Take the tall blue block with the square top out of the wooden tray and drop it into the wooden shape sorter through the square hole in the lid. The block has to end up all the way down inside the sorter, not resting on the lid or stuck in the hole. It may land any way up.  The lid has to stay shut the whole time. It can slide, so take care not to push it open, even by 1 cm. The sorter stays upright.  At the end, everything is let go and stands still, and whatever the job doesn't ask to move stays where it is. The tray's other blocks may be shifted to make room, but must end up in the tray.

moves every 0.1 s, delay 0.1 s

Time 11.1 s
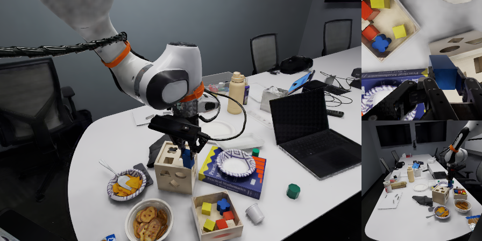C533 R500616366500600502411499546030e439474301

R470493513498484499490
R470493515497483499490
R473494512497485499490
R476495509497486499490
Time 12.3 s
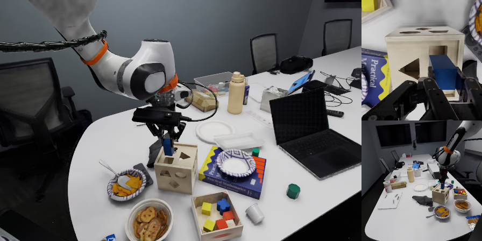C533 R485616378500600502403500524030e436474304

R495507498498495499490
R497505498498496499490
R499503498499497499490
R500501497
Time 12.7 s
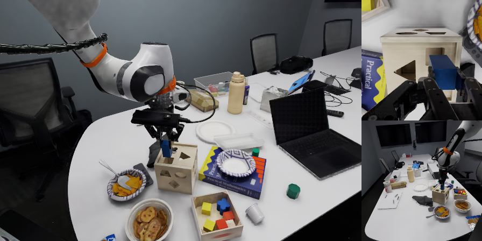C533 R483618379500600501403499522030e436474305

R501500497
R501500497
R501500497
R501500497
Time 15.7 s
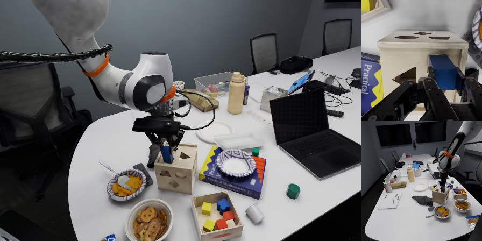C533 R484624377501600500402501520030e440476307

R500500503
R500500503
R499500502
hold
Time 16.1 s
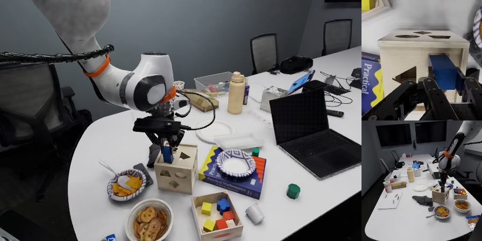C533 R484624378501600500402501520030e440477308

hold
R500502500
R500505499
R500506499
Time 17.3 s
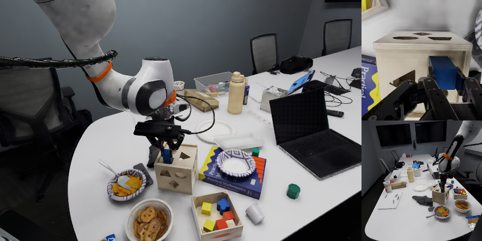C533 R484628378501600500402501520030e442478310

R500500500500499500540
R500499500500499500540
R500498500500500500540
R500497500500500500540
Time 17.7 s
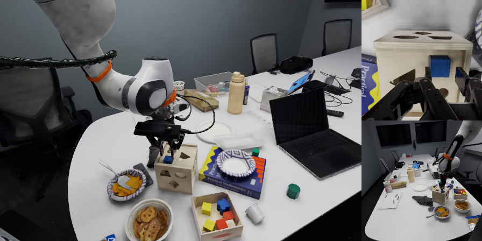C533 R484627378501600500402501520046e442478309

R500486499500500500540
R499476499500500500533
R499461498500500500525
R496450496499500501516
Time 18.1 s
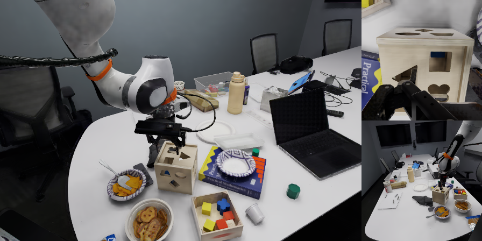C533 R485624379502600501402502520079e440477308

R494448494499499502508
R493451493
R494463491499498502500
R494474490499498502500
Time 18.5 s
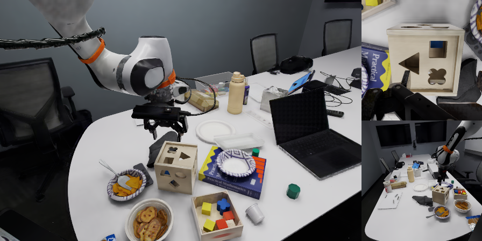C533 R485611381503600501402503521088e434473304

R494485490499498503500
R493492490499498503500
R493496491499498503500
R493497491499498503500
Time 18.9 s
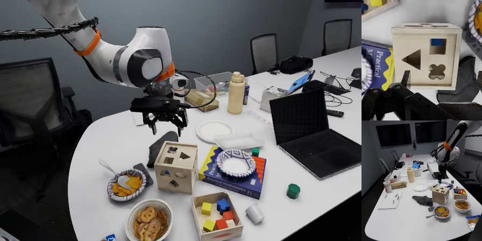C533 R486608380504600501402503521088e432472302

R493497491499498503500
R493497491499498503500
R494496492499499503500
R496496494
R497497496
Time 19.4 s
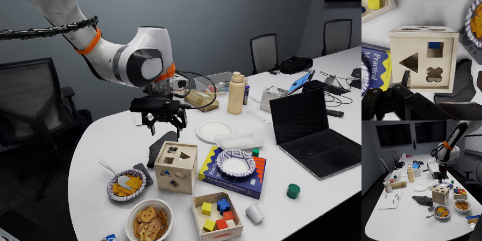C533 R484608379501600500402501520088e431471301

R498498498
hold
hold
hold
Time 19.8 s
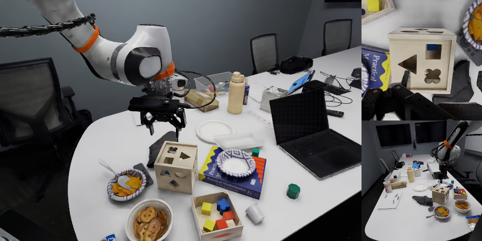C533 R484607378501600500402501520088e430471300

hold
hold
hold
hold
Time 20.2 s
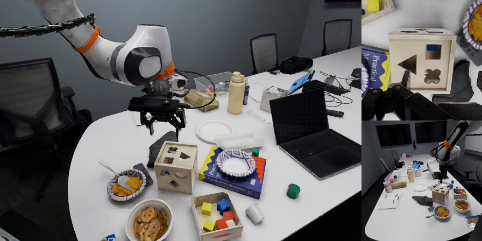C533 R484607378500600500402500520088e430471300

hold
hold
hold
hold
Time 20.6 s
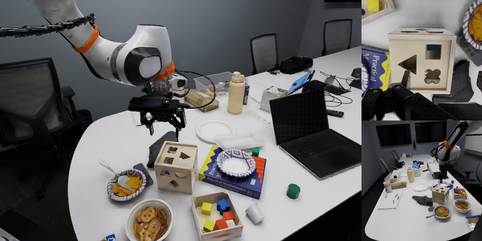C533 R484607378500600500402500520088e430471300

hold
hold
hold
hold
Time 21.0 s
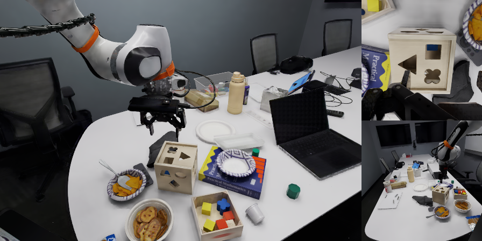C533 R484607378500600500402500520088e430471300

done
